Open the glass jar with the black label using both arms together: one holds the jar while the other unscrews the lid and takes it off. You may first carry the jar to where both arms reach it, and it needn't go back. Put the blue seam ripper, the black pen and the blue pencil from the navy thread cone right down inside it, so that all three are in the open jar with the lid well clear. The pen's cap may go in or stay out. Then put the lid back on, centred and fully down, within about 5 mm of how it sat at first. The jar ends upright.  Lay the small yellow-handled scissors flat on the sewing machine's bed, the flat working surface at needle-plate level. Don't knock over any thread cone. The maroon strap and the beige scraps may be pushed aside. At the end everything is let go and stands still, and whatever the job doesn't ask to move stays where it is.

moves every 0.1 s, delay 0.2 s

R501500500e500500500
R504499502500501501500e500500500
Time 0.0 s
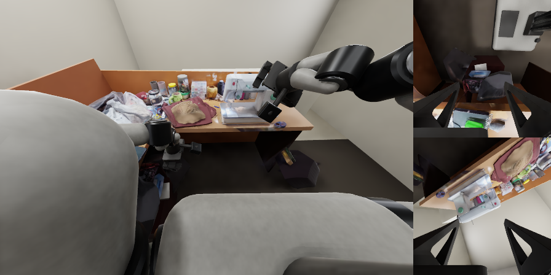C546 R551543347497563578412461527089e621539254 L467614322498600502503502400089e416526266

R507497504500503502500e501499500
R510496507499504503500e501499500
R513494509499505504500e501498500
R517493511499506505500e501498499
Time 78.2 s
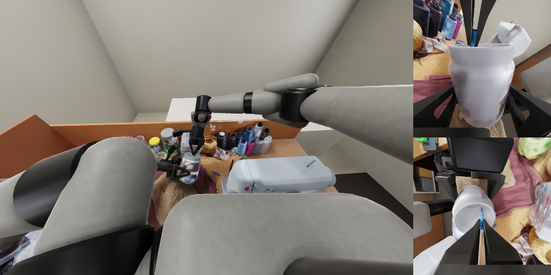C545 R482612334480586454489545589006e552528309 L479623320597522492508438422086e408551261

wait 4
R500499500500500500514
R500499500500500500512
R500499500500500500510
hold
hold
hold
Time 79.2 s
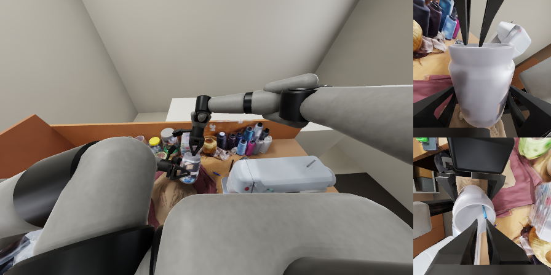C545 R482612334480586453489545588016e552528309 L479623320597522492508438422086e408551261

R503489508
R506480515
R512477524501497501500
R514477527502493503500
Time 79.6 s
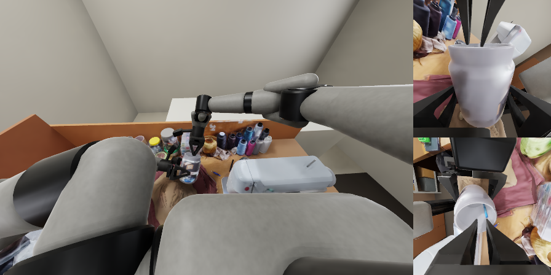C545 R483610334481585452489547588016e552528309 L479623320597522492508438422086e408551261

R516490519503488503500
R514500511503484504500
R512506505502482505500
R514511503502481504500
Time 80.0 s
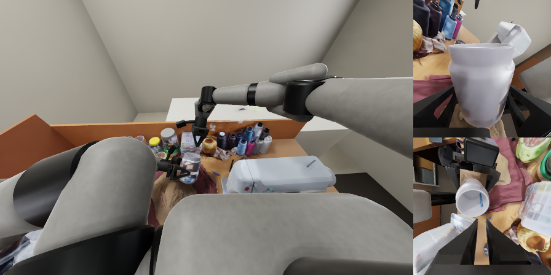C545 R486604342483586452474544586016e552524308 L479623320597522492508438422086e408551261

R517514503502482503500
R516513503502482504500
R516512502502482504500
R517512502501482504500e499503500
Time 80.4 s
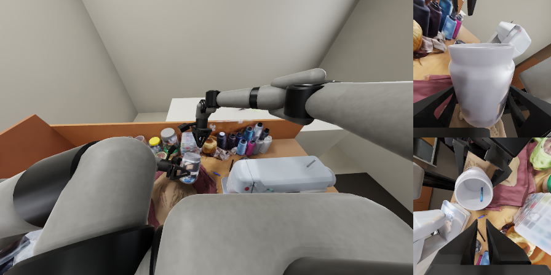C545 R490608343491587451448538577016e553526308 L479623320597522492508438422086e408551261

R517512503501481503500e497503500
R515511503502481503500
R509510501502480505500
R508510501501481506500
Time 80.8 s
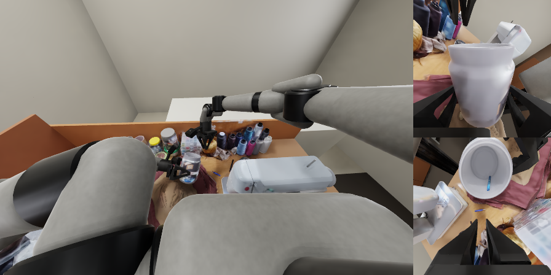C545 R497614344499587451428533561016e554529309 L479623320597522492508438422086e408551261

R511510502502482505500
R511511502502481504500e491504500
R510510502502481505500e487503500
R510510502502481505500
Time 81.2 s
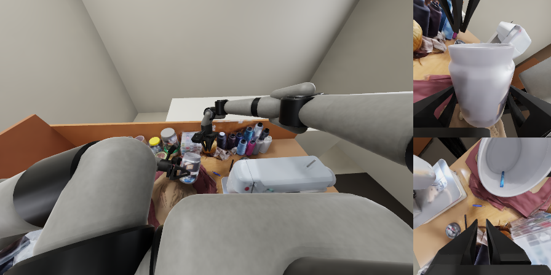C545 R500618344506589454411526539016e553533309 L479623320597522492508438422086e408551261

R509511501502481505500
R508511500502481505500
R507510500502481505500
R506509501502481506500e482504499
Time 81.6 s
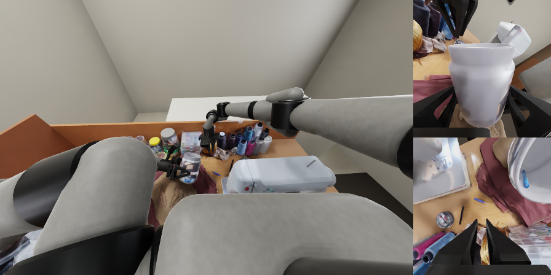C545 R505623345513590459403519513016e549536309 L479623320597522492508438422086e408551261

R506509500501481506500e481503499
R504507499501481505500
R503508498501481506500
R504509497501481506500
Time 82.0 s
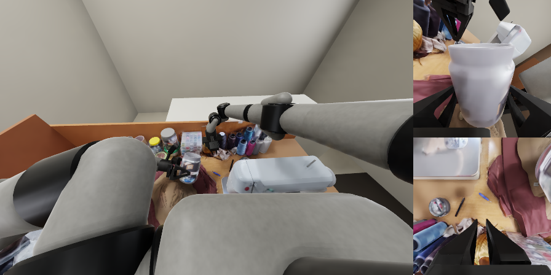C545 R509627345517593466402513486016e544539309 L479623320597522492508438422086e408551261

R506509497501482505500
R506509497501482505500
R511512497501482505500
R513515495501482505500
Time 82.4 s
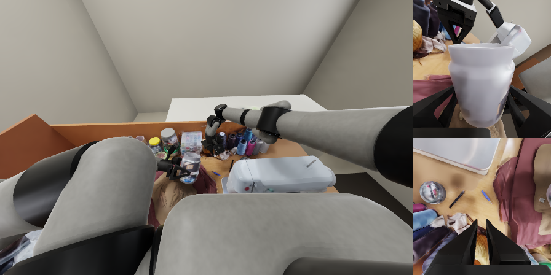C545 R509630345518594473408507462016e544543310 L479623320597522492508438422086e408551261

R511520483500484504500
R508520476500486503500
R507519474500489503500
R509513484500493500500e516505496
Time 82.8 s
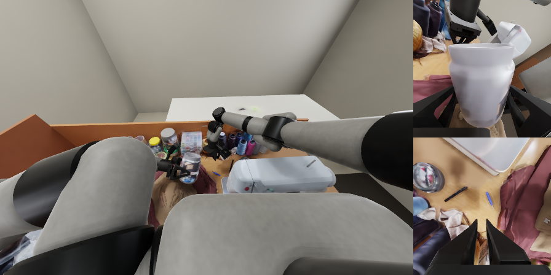C545 R511636341517597481422502438016e551552308 L479623320597522492508438422086e408551261

R509513492500497499500e506501498
R503511498501499500500
R501511497501499501500
R500512494
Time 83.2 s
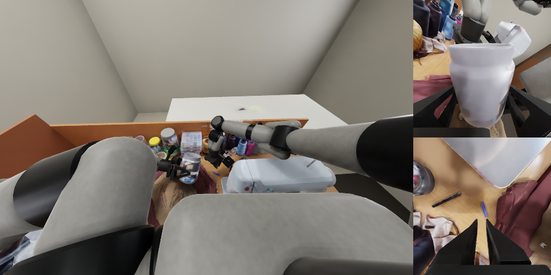C545 R513642334518597482429501430016e557557306 L479623320597522492508438422086e408551261

R501508496499499500500e500499499
R502506498e499494501
R501504500501499500500
R500504500
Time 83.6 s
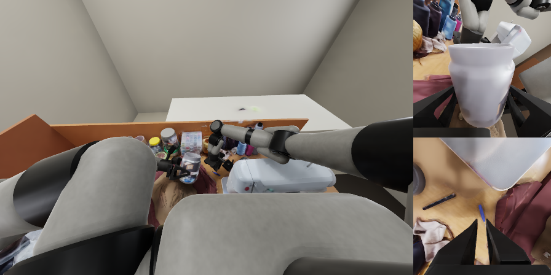C545 R513647332517597482430499429016e557560305 L479623320597522492508438422086e408551261

R500506498501499500500
R500505498e498491502
Re498488503
R503497505
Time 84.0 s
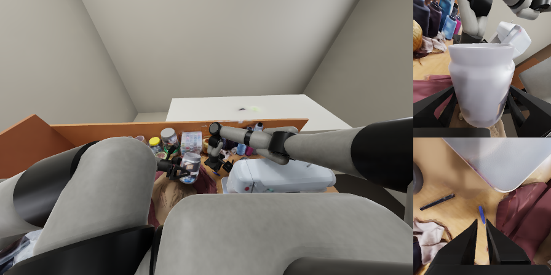C545 R512650331518597483431500428016e556561305 L479623320597522492508438422086e408551261

R502496506
R501498504
R502499502
R501499501
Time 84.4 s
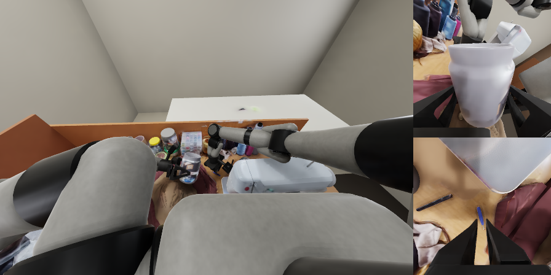C545 R512650331518597483431500427016e556559305 L479623320597522492508438422086e408551261

hold
hold
hold
hold
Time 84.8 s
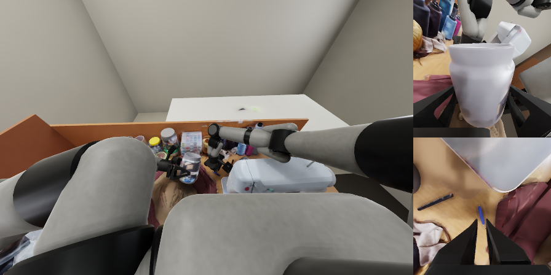C545 R512650331518597484431500428016e556558305 L479623320597522492508438422086e408551261

hold
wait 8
R497504503500500500514
R494510505500501500514
R492513501499501501508
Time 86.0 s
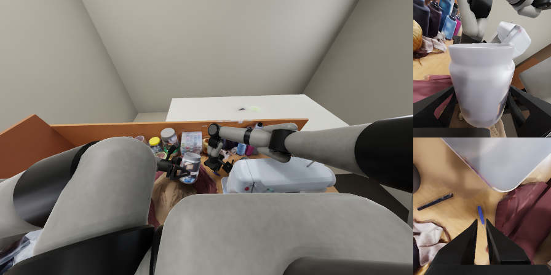C545 R513650332518597484431501428019e555559305 L479623320597522492508438422086e408551261

R492511495e486497500
R496507495e489490502
R498503503
R497504505
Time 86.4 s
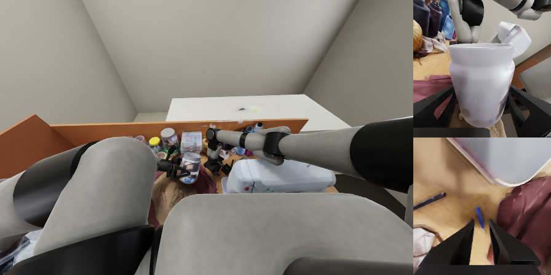C545 R512656331517597482430499429029e551561305 L479623320597522492508438422086e408551261

R496506501
R496507497e489496500
R495505498e488493500
R495503500
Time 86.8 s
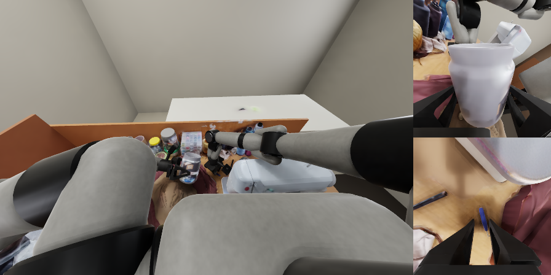C545 R512658333518597483430500428029e549560305 L479623320597522492508438422086e408551261

R495502500
R495501500
R496499499
R495499499
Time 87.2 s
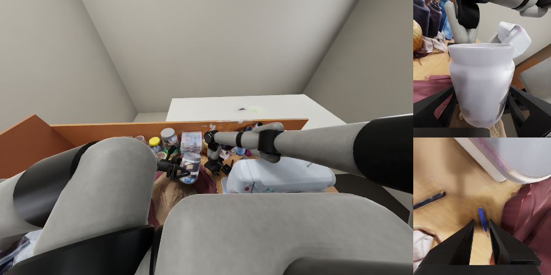C545 R512658333518597482430500428029e547558305 L479623320597522492508438422086e408551261

R496499500e496495500
R499501499e495495500
hold
R500500500
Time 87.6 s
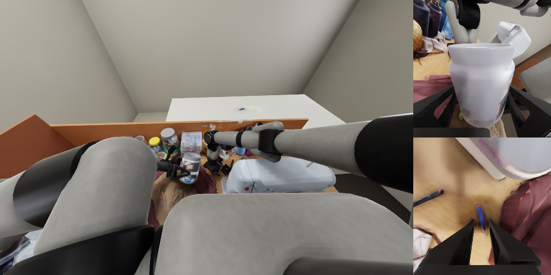C545 R511658333517597483430500428029e547557305 L479623320597522492508438422086e408551261

hold
hold
hold
hold
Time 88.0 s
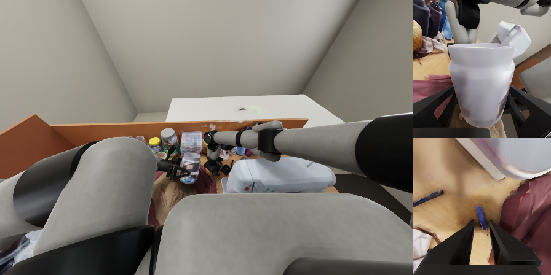C545 R511658333517597483430500428029e546557305 L479623320597522492508438422086e408551261

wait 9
R500500500500500500470
R500500500500500500470
R500500500500500499484
R501500500500500499492
R501500500500499500492
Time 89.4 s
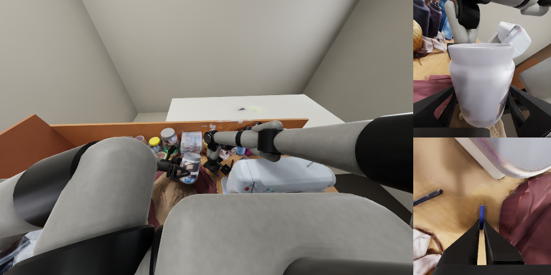C545 R511658333516597483430499429008e546557305 L479623320597522492508438422086e408551261

R501500500500499500492
R500476500
R500452499
R503442509501502502492
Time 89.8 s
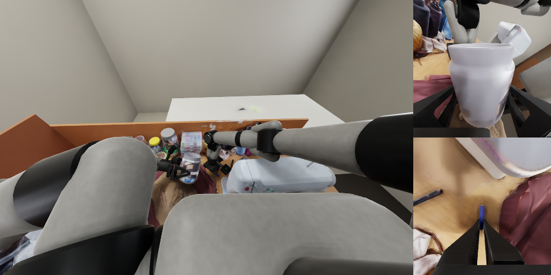C545 R511657332516597482430499429008e547555306 L479623320597522492508438422086e408551261

R508447518502504503492
R503458521500508508492e514466504
R495463525499510512492e510473502
R482463519499511515492
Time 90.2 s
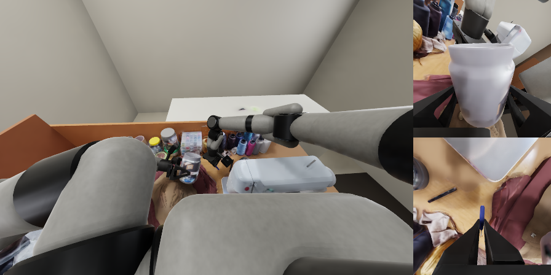C545 R510638335510598482427495431008e555544308 L479623320597522492508438422086e408551261

R477462513500512516492
R472456508499513517492
R469451510500513516492
R467448512501512515492
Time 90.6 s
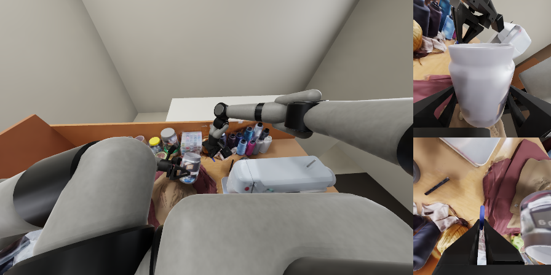C545 R503625341487597480420478444008e560536308 L479623320597522492508438422086e408551261

R465447510500511516492
R474464504500508511492
R487483500501505506492
R492492497500503503492
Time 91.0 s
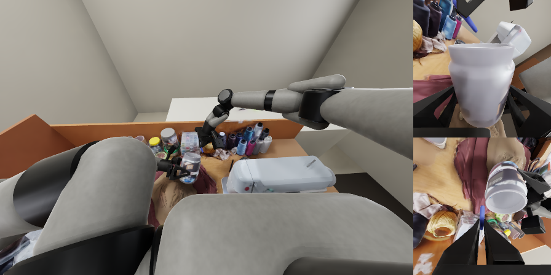C545 R489607344464592484418461457008e564529308 L479623320597522492508438422086e408551261

R495495496499502502492
R494495497500501503492
R493494497500501503492
R493494497499502503492
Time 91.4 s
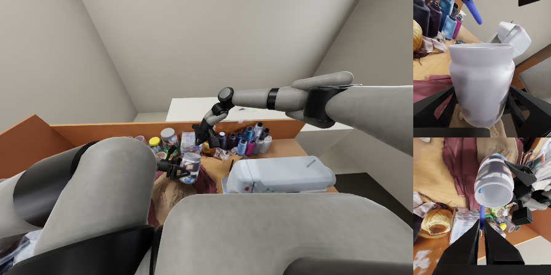C545 R485604343459590487419457461008e566527307 L479623320597522492508438422086e408551261

R494495496499502503492
R498496497
R500497498
R500497499
